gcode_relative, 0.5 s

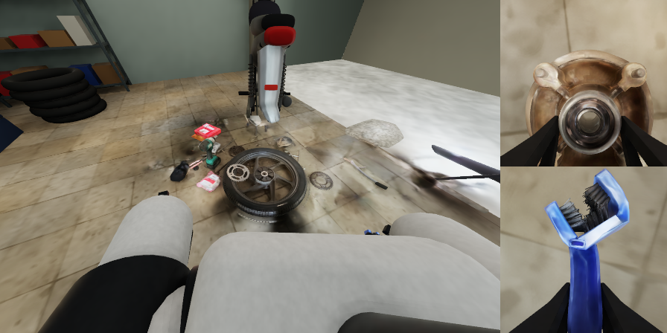R 258 -489 109, 37 -29 -88, -74 -67 -8, 24. L 373 470 138, 46 15 -87, 33 -94 2, 50. Base. Camera 65 61 846, 68 2 -73, 2 -100 0

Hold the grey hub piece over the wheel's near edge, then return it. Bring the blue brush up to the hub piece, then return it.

T1 G91 G1 X-2.6 Y3.6 Z-72.6 A-4.7 B2.3 C-4.8 S0.0
T2 G91 G1 X-1.4 Y3.0 Z-60.8 A0.0 B0.1 C6.2 S9.5
